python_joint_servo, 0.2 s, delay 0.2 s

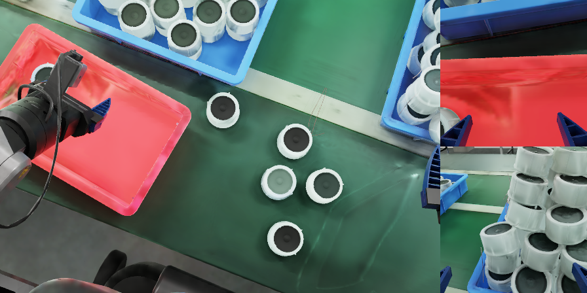R joints 11 -16 -24 -120 112 -48 48, 431 -311 237, 92 28 -29, 28 -96 -5, 102. L joints 21 47 2 -127 -145 -54 -101, 330 332 102, 60 -10 -79, -15 -99 1, 73. Camera 183 12 1047, 15 6 -99, 36 -93 0
right.servo_j([0.192, -0.285, -0.424, -2.101, 1.956, -0.831, 0.837])
right.gripper.move(0.102)
left.servo_j([0.365, 0.819, 0.028, -2.216, -2.539, -0.942, -1.765])
left.gripper.move(0.073)

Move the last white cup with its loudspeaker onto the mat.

left.servo_j([0.513, 0.781, 0.213, -2.108, -2.476, -0.852, -1.750])
left.gripper.move(0.074)
